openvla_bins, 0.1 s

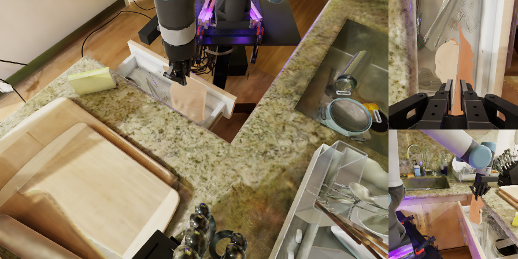R -29 -145 614, 4 42 91, 55 -77 33, 10. Camera 537, 0 -45 -89

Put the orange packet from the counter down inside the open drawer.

128 128 128 128 128 128 29
